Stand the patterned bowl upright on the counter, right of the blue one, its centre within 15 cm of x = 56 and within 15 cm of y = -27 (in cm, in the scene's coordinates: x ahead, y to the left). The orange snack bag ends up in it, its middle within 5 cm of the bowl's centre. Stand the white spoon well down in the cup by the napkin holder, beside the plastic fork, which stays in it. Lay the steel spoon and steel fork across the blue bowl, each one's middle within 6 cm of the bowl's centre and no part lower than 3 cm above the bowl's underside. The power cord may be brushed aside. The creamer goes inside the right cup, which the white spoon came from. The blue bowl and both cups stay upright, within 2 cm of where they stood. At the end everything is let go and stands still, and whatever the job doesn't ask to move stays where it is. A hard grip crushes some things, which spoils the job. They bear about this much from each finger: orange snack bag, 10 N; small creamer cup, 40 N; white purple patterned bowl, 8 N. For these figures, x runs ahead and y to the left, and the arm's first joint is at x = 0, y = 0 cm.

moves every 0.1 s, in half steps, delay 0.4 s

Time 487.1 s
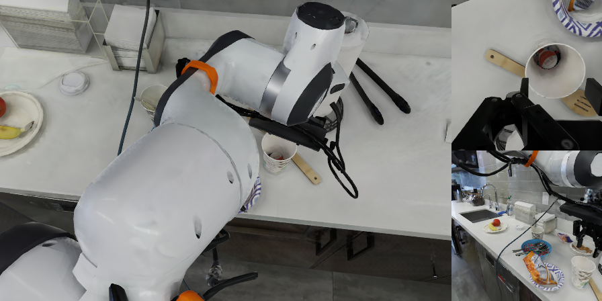C563 R533673348500600499410500543068e472577251

R492506491
R494502492
R495498496
R497496497
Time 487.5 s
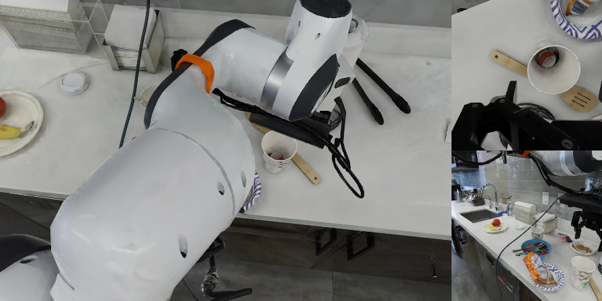C563 R533668347500600499410500543088e470575248

R497496503
R497498503
R498500506
R499502504
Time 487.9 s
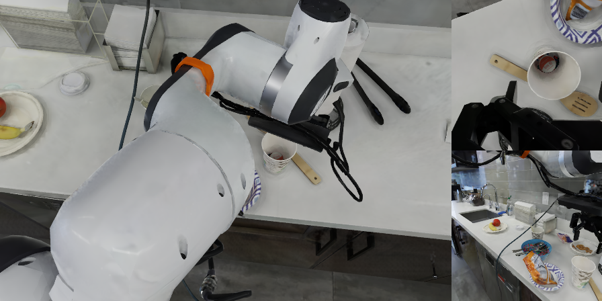C563 R532669345499600498410500543088e470574247

R499502504
hold
hold
hold
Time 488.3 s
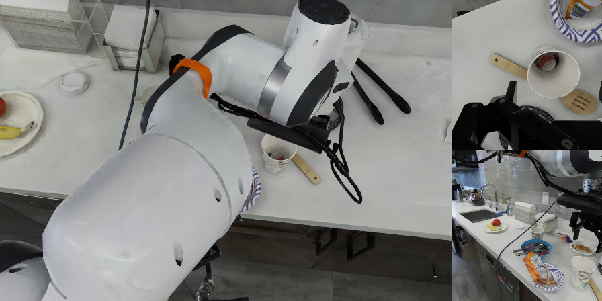C563 R532668345500600500410500543088e469574246

hold
hold
hold
hold
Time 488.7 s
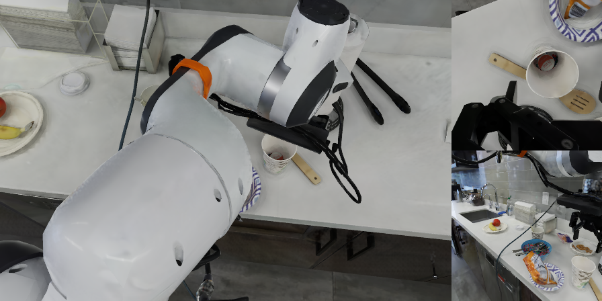C563 R532668345500600500410500543088e469574246

hold
hold
hold
hold
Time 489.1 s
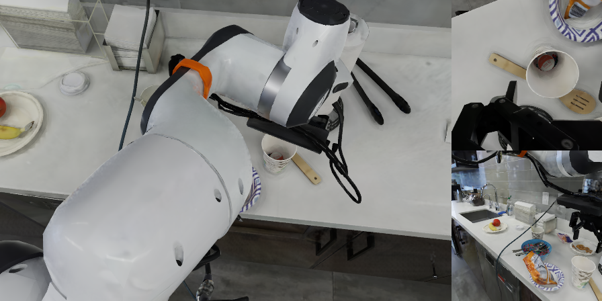C563 R532668345500600500410500543088e469574246

hold
hold
hold
hold
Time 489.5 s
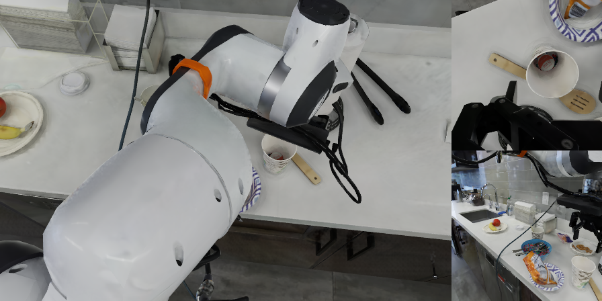C563 R532668345500600500410500543088e469574246

done
